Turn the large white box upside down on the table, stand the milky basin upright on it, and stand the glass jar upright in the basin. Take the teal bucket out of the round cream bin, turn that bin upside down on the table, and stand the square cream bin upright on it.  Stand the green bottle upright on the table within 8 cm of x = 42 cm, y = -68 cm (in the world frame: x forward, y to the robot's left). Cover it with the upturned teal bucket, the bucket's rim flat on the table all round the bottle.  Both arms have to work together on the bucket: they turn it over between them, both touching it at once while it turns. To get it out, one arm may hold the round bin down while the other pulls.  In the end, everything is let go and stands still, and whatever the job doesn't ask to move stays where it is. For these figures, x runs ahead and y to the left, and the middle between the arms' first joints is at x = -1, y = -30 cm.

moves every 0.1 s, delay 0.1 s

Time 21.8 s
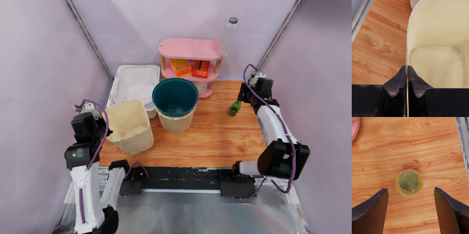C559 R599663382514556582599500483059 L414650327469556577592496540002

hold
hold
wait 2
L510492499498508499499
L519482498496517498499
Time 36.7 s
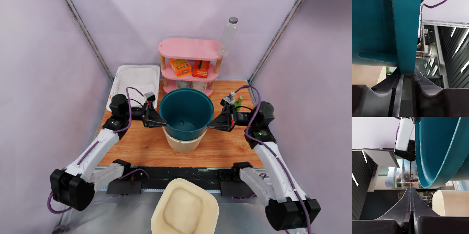C559 R533624315400500509500600498000 L490629319600502496502400506011

R502501495 L497491492504503498490
R501501496 L498494496502502499490
R500500498 L499498498
hold
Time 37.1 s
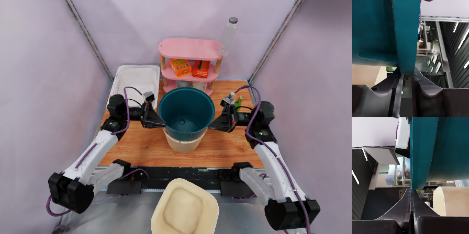C559 R533625314400500507500600498000 L489627318600501494501400503011

hold
hold
hold
hold
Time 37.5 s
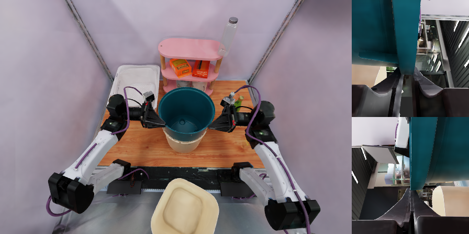C559 R533625314400500506500600499000 L489627317600501493501400503011

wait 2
R500500500501501500535
R500500500501501500535
R500500500500501500529
hold
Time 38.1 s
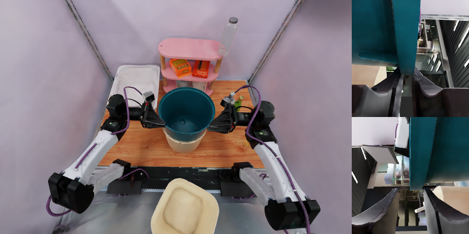C559 R533625314400500506500600499035 L489627317600501493501400503011

hold
hold
hold
R495500506
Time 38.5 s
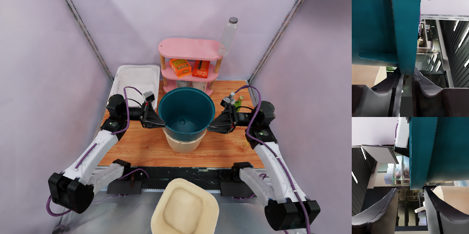C559 R533625313400500506500600499035 L489627317600501493501400503011

R490500510
R491500510
R493500506
R497501504501500500465
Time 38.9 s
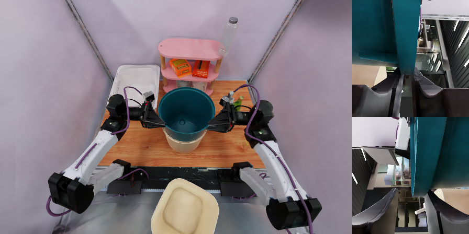C559 R531624315400501507500600498035 L489627317600501493501400503011

R498500502502500500465
R498500502501499500478
R498500501501499500489 L500502501
R498499500501499500489 L500502501
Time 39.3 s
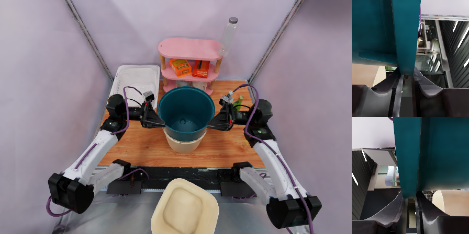C559 R531625316400501507501600498011 L489626317600500494501400503011

R498499500502500501489 L500502501
R502498496 L501502501
R507498493 L501502501
R507500494 L501502501
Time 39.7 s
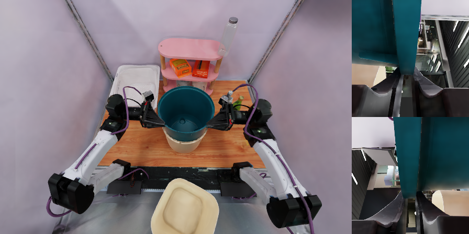C559 R531625316400500507500600499011 L489626317600500494500400503011

R506501494 L501502500
R505500495 L501502501
R505500496 L501502502
R505500496 L500502501
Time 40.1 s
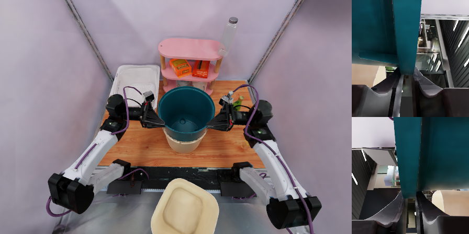C559 R531625315400500508500600499011 L489626317600500493500400503011

R505501496 L500502501
R504500496 L500502502
R503500497 L499502502
R502500498 L499502502
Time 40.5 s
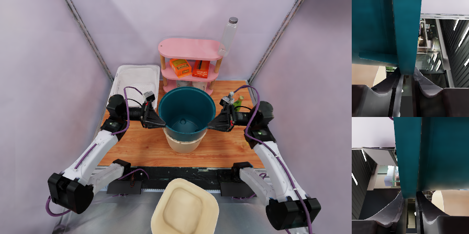C559 R532625315400500508500600499011 L490626317600500493500400502011

R502500499 L499502502
R502500499 L499502502
R502500499 L499502502
R502500499 L499502502
R502500499 L498502502
R502500498 L498502502
R502500499 L499502502
R502500498 L499502502
R502500499 L498502502
R500482501499495499490 L498483504499497500490
R499463504499492499490 L498465505499493500490
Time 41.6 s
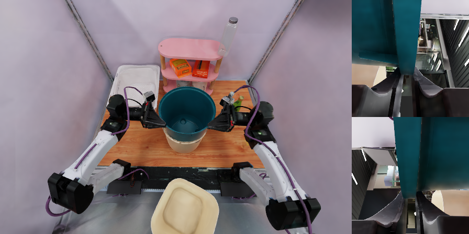C559 R532625315400500508500600499011 L490626317600500493500400502011

R498443508499492499490 L497446507500493500490
R496435509499493500490 L496438508499494501490
R496437507497496500490 L496439508496496501490
R496439505495498499490 L497441507495499502490
